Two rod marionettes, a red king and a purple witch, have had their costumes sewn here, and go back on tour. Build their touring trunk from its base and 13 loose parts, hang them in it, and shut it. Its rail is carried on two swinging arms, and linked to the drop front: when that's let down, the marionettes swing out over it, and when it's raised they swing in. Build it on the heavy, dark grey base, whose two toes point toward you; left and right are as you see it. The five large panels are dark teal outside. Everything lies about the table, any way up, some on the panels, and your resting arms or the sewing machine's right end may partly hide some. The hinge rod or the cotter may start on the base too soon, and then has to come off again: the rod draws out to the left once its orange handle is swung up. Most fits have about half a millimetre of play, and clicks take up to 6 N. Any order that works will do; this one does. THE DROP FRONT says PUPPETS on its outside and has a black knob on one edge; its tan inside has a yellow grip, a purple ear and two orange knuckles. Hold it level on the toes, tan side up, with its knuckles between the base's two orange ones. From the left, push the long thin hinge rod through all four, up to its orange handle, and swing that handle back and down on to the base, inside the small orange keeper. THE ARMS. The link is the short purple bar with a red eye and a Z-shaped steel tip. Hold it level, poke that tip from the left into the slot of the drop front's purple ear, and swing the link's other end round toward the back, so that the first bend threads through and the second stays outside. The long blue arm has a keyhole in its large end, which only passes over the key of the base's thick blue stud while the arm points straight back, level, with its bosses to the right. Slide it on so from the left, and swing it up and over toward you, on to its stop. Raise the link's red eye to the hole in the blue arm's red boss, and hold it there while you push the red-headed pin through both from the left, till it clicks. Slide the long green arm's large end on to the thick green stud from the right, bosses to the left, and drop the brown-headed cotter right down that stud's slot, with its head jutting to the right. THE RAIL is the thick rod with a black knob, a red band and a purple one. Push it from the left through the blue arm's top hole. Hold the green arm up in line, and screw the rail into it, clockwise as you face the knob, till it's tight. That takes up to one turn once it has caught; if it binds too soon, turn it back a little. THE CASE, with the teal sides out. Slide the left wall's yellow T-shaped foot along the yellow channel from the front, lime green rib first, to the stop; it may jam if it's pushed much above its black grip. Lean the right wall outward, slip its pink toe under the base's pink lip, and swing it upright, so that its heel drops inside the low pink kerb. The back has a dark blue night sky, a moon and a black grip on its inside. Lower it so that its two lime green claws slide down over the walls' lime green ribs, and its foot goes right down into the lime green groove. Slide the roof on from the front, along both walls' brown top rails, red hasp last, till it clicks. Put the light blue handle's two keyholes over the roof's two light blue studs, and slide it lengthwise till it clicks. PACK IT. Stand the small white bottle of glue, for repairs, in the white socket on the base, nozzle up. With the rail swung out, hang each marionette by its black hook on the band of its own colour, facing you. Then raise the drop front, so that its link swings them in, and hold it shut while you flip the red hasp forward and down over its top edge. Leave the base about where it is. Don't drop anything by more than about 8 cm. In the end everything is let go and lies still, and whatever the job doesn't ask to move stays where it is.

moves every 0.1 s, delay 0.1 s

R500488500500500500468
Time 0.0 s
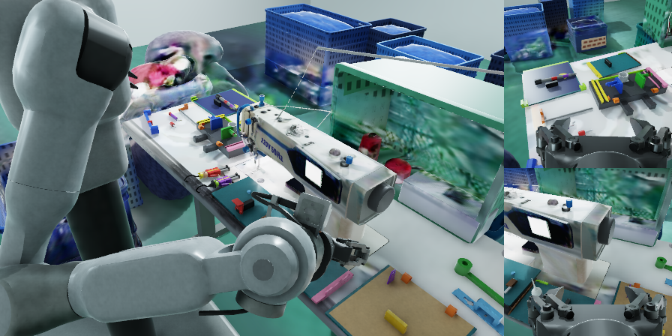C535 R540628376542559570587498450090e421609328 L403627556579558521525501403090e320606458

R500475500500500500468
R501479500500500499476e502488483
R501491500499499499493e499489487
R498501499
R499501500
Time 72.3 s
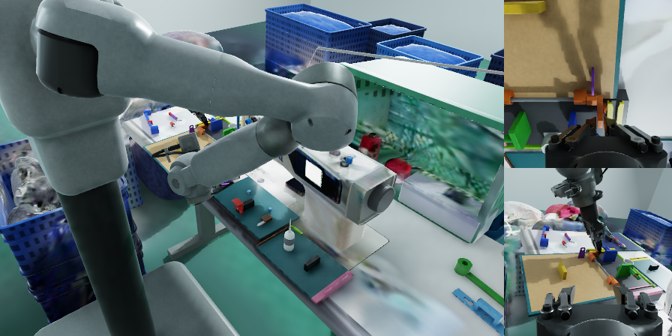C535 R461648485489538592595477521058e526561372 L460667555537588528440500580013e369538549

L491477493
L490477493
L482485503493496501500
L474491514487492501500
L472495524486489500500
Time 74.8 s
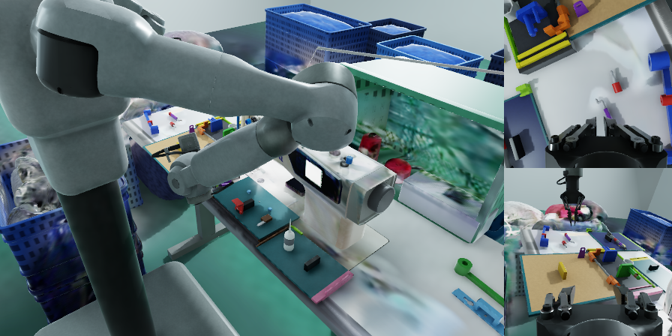C535 R462648485489538592595477521058e526561372 L426661586520598493406517471013e355533546

L497503502501491504500
L497503502501488505500
L498503501501490504500
L499503501502489505500
L497504501502486508500
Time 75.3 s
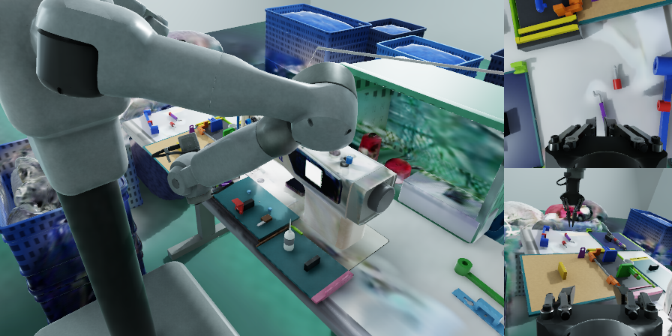C535 R462648485489538592595477521058e526561372 L424663588512599499412510453013e358533547

L500502499501492505500
L500501500502491505500
L497501502504487508500
L501501499502492506500
L503500498
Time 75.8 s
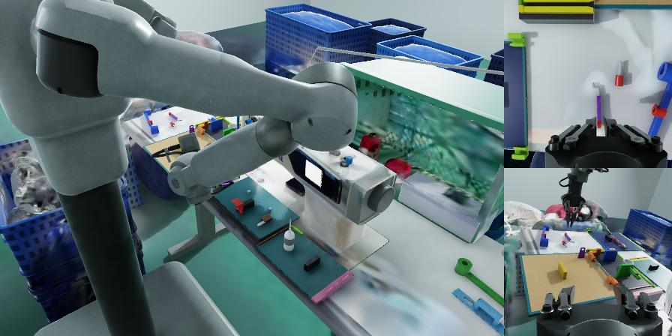C535 R462648485489538592595477521058e526561372 L422664589500600504422503437013e364532548

hold
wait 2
L499504501500500500506
L499507501500500501506
L500510501
L501510501
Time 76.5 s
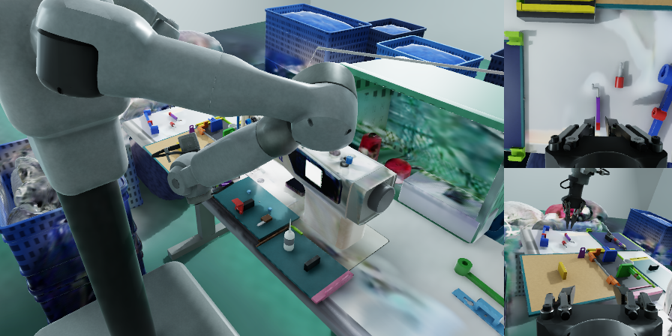C535 R462648485489538592595477521058e526561372 L422666588498600504423501436018e367533548

L501512501499500501500
L501512501
L502512502
L500512502
L501510501
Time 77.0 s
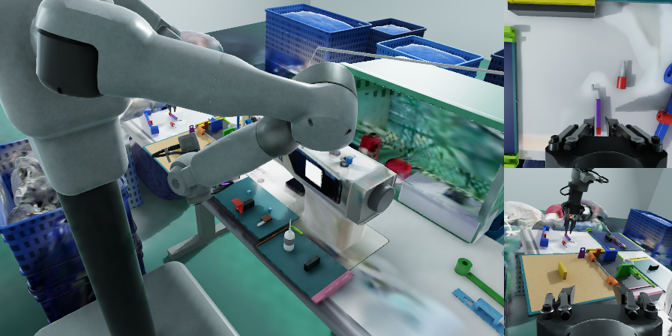C535 R462648485489538592595477521058e526561372 L422672589497600503423499436018e371536549

L502507500
L502506500
L503505500
L502505500
L502505500
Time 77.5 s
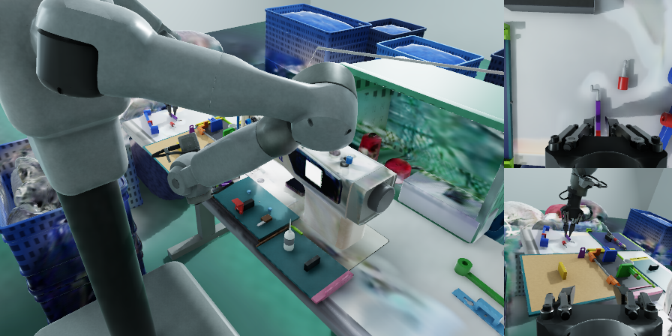C535 R462648485489538592595477521058e526561372 L422675589496600503423499436018e372538549

L502505500
L502503500
L503501500
L503500500
L503500500
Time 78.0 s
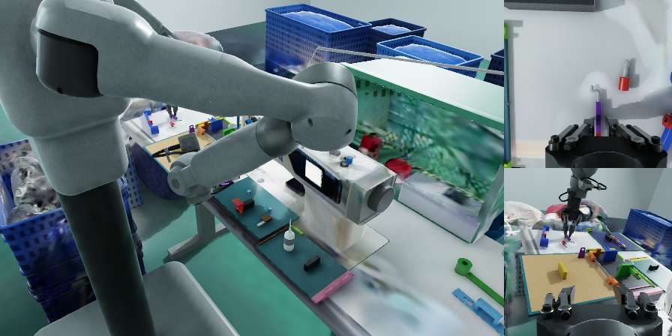C535 R462648485489538592595477521058e526561372 L422677589496600503423499436018e373539549

L503499500
L502499500
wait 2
L501500500500500500494
L501500500500500500494
L501500500500500500491
L500500501500500500492
L500500501500500500493
L500500500500500500495
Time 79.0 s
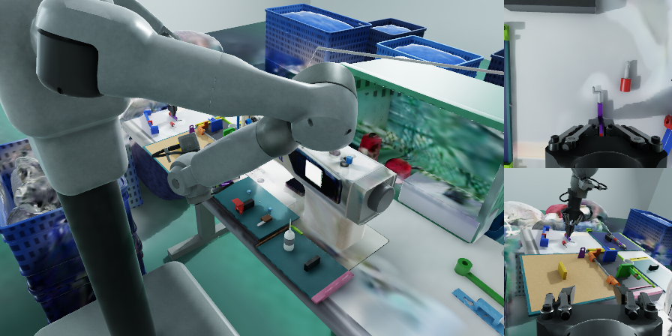C535 R462648485489538592595477521058e526561372 L422677589497600503423500436007e373539549

L500500499500500500495
L500500500500500500495
L500500500500500500504
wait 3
L500493500
L500485500
L499480501
L497481501
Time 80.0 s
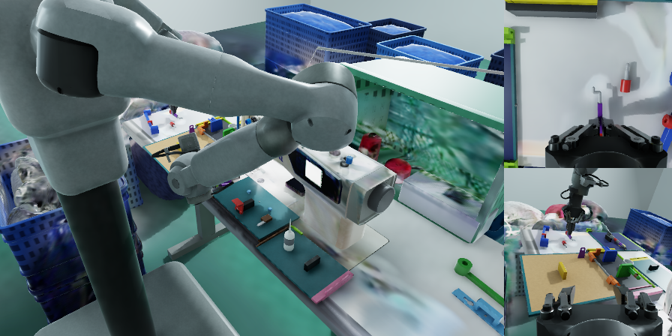C535 R462648485489538592595477521058e526561372 L423673589497600503423500436006e372537549

L504487489499502501500
L511493478499505501500
L515496472499507500500
L514496473499507500500
L513496475499507500500
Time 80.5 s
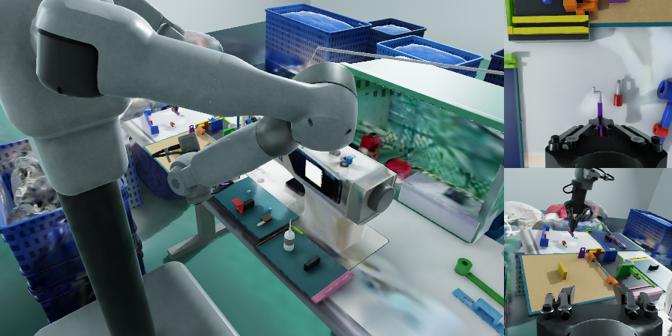C535 R462648485489538592595477521058e526561372 L427668581497600502419499441006e371534549

L513496476499507500500
L512496478500507500500
L511496480500507500500
L510496481499507499500
L509497482499506499500
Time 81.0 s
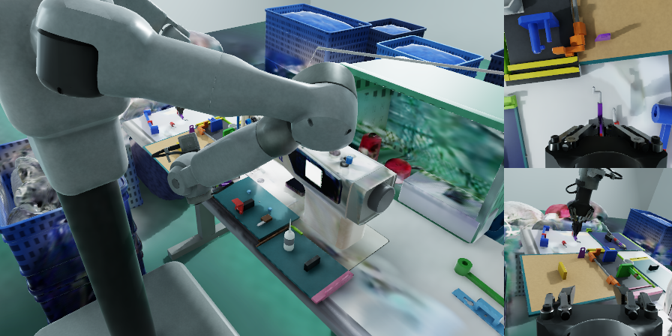C535 R462648485489538592595477521058e526561372 L434666570498600501413499451006e373532549

L509497484500506500500
L509497485500506500500
L508497487500506500500
L506498488499506500500
L504499492500504500500
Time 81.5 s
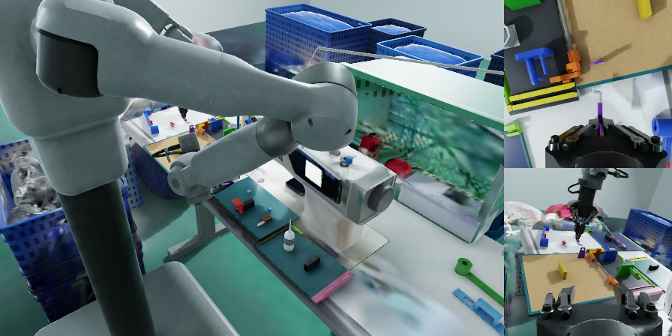C535 R462648485489538592595477521058e526561372 L438665562498600500408499460006e375531549

L503499495500503500500
L503499495500504500500
L503498495500504500500
L502499495500503500500e498502500
L502499495500504500500e498502500
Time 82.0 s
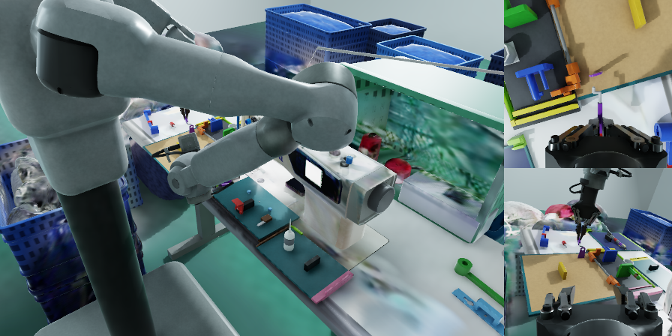C535 R462648485489538592595477521058e526561372 L440664559499600500406499466006e376530549

L502500494499503500500
L500500495499504500500
L501500496499505500500
L500500497499504500500
hold
